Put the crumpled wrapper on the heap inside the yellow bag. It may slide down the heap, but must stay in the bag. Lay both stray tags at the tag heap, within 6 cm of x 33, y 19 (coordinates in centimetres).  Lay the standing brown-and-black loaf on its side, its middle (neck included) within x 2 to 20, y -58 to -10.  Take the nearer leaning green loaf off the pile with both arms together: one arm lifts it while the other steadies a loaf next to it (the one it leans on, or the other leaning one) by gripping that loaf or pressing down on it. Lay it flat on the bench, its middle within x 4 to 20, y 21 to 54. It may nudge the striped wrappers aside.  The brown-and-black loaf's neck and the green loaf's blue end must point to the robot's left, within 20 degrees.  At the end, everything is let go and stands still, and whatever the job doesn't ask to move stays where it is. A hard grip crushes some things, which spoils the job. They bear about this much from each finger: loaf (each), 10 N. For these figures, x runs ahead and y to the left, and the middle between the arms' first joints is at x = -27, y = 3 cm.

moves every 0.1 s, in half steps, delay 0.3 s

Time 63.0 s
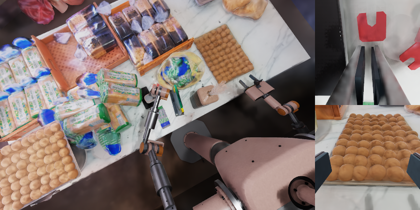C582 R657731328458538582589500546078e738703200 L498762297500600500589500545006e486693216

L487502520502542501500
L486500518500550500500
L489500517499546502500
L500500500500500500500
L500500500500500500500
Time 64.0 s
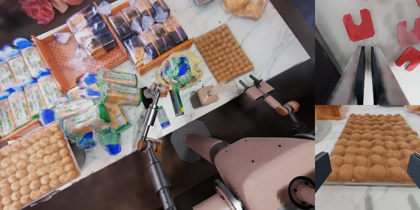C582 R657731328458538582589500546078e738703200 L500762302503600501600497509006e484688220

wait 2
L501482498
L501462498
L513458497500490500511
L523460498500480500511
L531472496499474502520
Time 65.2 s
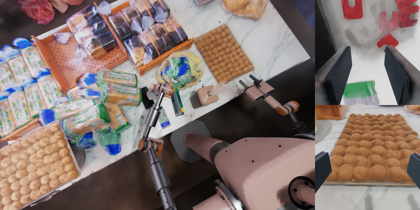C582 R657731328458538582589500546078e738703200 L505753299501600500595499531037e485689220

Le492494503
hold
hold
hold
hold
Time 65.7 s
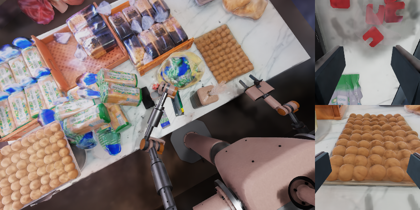C582 R657731328458538582589500546078e738703200 L510752299502600500592499538046e487689220

hold
L497500505508510502495
L495502509517520502495
L492504512523528503493
L490506511528534503493
L489508512532538503493
L487508512532538503493
L488508510532538503493e472534432
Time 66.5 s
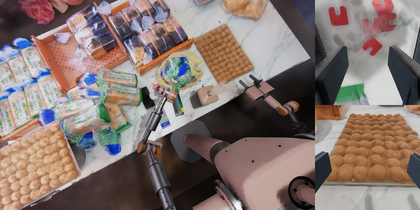C582 R657731328458538582589500546078e738703200 L508751302501599513597496523039e483692215

L489506512532538503493e477534430
L493510510529532501493
L490510511527530500493
L492526507516520499493
L493540505506506501493
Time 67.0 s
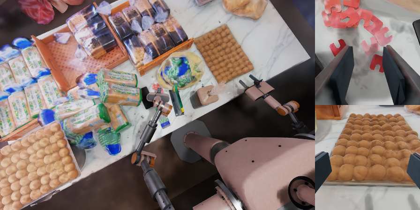C582 R657731328458538582589500546078e738703200 L507752306508591541599497486027e474699200

L499528502502500501493e514514494
L502510501500500500493e511510497
L502502501500500500494
L500500500500500500495
L498500499500500500495
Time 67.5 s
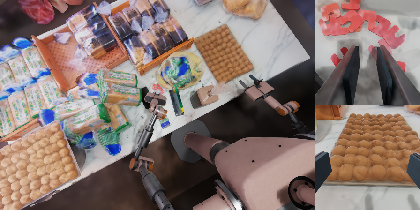C582 R657731328458538582589500546078e738703200 L505758308513586549597500475016e472702193

hold
hold
hold
hold
L500502500
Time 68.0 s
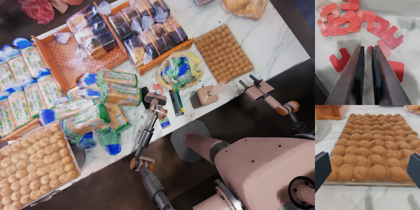C582 R657731328458538582589500546078e738703200 L505758308513586549597500475007e472702192

L502504501
L500504500
L501506498
L501506498
L500506500
L500504500
L500504500
L500506500
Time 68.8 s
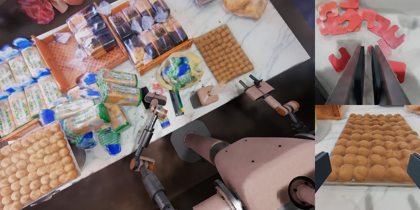C582 R657731328458538582589500546078e738703200 L505759308513586549597500475006e473702192

L500506500
L501506498
L501506498
L501508498
L500506500
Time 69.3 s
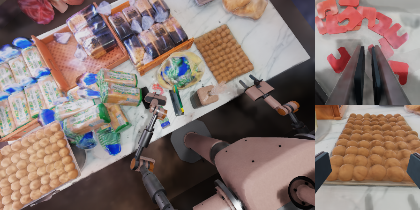C582 R657731328458538582589500546078e738703200 L504760308513586549597500475006e473702192

L500506500
L500500500
L500500500
hold
hold
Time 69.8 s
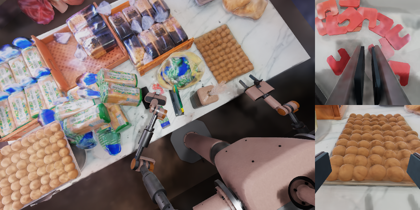C582 R657731328458538582589500546078e738703200 L504760308513586550597500475006e473703192

hold
L497502501
L494502499
L491502500
L493502501
L493500501
L493500501
L493500501
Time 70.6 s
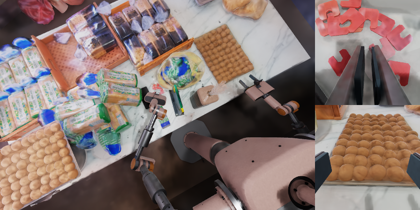C582 R657731328458538582589500546078e738703200 L504760309513586550597500475006e473703192

L494502499
L494502499
L494500499
L495500502
L493502501
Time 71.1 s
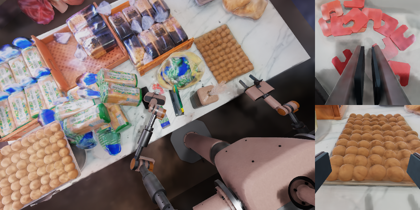C582 R657731328458538582589500546078e738703200 L503760309513586550597500474006e472702192

L494502499
L494502499
L495502502
L493502501
L494502499
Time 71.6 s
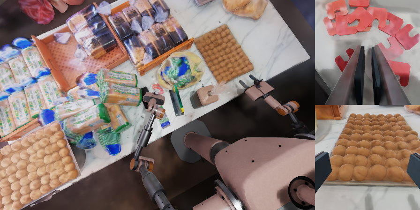C582 R657731328458538582589500546078e738703200 L502760309513586550597500475006e472702192

L496500498
L498500499
hold
hold
L500500500
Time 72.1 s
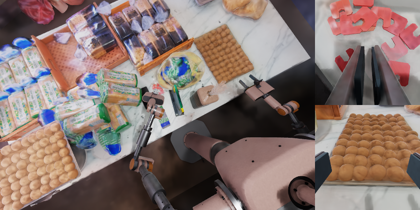C582 R657731328458538582589500546078e738703200 L500760309513586550597500475006e471701192

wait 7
L499474497
L500448496
L505438478494490499509
L507438459485482499509
L514462437476472499521
L521486423470464498518
L524496418467462499523
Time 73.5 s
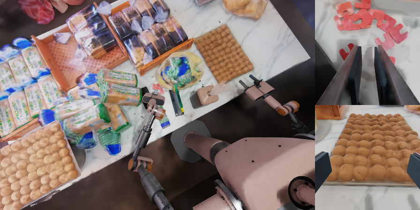C582 R657731328458538582589500546078e738703200 L501752305511588545598498480014e470700193

L525498416465462498517
L524498418466462496522e544520516
L525498416466462496517e547522513
L524498431472468497516
L518498446479476498511
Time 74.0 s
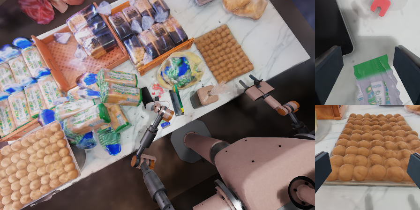C582 R657731328458538582589500546078e738703200 L504750284500598519599497515057e475701197

L510498471489488499500
L504500493
hold
hold
L506516501
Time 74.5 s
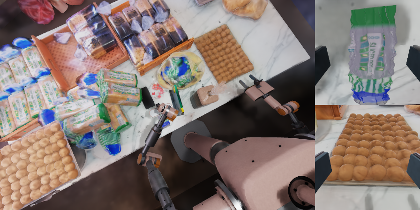C582 R657731328458538582589500546078e738703200 L508749270500600500593500537078e482705198

L511532501
L509540500
L504540500
L501538498
L501536498
L500522500
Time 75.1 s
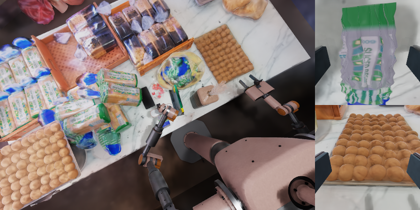C582 R657731328458538582589500546078e738703200 L509755270500600501593500537078e483706197

L500508500
hold
hold
L500500500501500498495
L500500500501500498495
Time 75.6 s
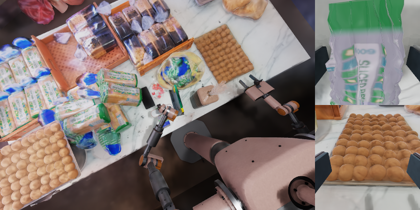C582 R657731328458538582589500546078e738703200 L510761270500600500593499537078e484708195

L500500500500500500491
L500500500500500500491
L500500500500500500491
L500500500500500500491
L500500500500500500491
L500500500500500500491
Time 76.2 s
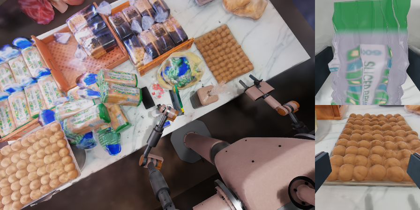C582 R657731328458538582589500546078e738703200 L510761270501600501593499537067e484708195

L500500500500500500495
L500500500500500500495
L500500500500500500495
L500500500500500500506
hold
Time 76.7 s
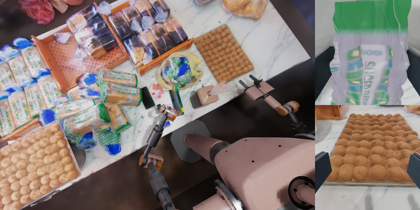C582 R657731328458538582589500546078e738703200 L510761270501600501593499537064e484708195

hold
L497472501
L494444504
L491414509
L488396510
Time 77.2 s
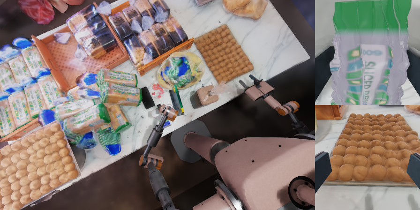C582 R657731328458538582589500546078e738703200 L510761270501600500593499537064e484707196

L489388517504502500500
L490388524506504501500
L493392535510504503500
L494392542512504504500e508460556
L497396550513506505500e509456556
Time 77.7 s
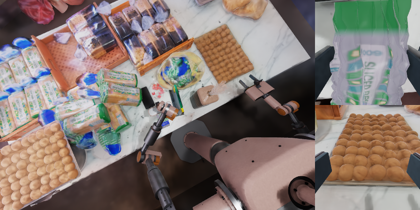C582 R657731328458538582589500546078e738703200 L507738272500600501593500536064e481701203

L500398558516506504500
L508410572516508504500
L517422581516510504500
L530446591516510504500
L539464599516510504500
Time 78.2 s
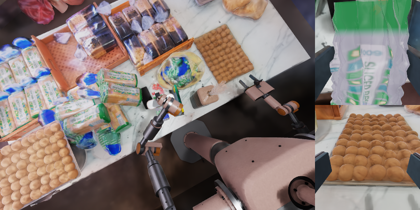C582 R657731328458538582589500546078e738703200 L506712284497599512595499532064e482690217

L545482601513512505500e518446545
L549492601512512504500e518446543
L548498601510512503500
L550498600511512501500
L550498600513510502500
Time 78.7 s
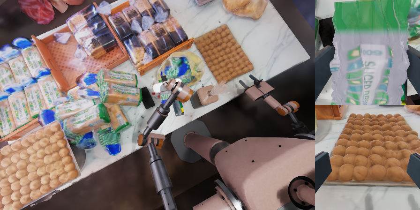C582 R657731328458538582589500546078e738703200 L515702308496597526598498522064e487677230

L550498600512510504500e539446538
L546510595510510503500e541448534
L540520590510510503500
L527546566506506501500
L517564547
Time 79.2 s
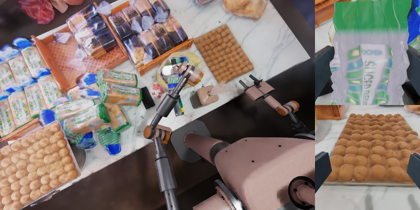C582 R657731328458538582589500546078e738703200 L527702334498593536599498511064e496666239

L506566532
L503564524
L503548513
L500534504
L500528500
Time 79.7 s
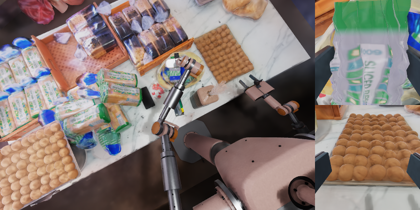C582 R657731328458538582589500546078e738703200 L532714349498592540600498508064e505662243

L502528501
L503518499
L500506500
hold
hold
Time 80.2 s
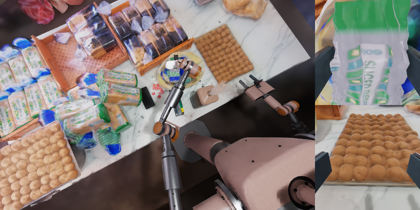C582 R657731328458538582589500546078e738703200 L532722350498592540600499508064e507663243

hold
hold
L501500498500500500515
L500500500500500500515
L499500502500500500506
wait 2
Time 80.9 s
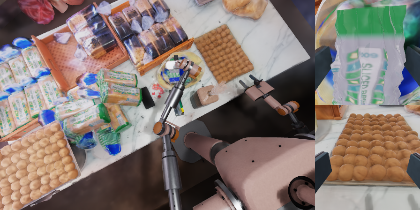C582 R657731328458538582589500546078e738703200 L532723350498592539600499507076e507663243

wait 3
L501474494
L500446487
R478482500500486500500 L498420486
R455462500500472500500 L496412482
R433440499501458498500 L475412474502492501500
